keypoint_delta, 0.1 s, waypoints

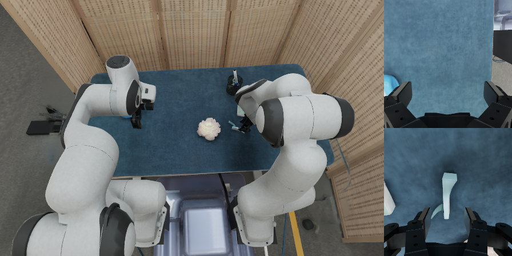R 250 1059 572, -33 94 9, -27 0 -96, 41. L -230 816 479, -1 100 0, -2 0 -100, 85. Camera 1126, -1 89 46, 100 2 0

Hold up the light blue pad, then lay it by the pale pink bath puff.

R495510499502500504500500496
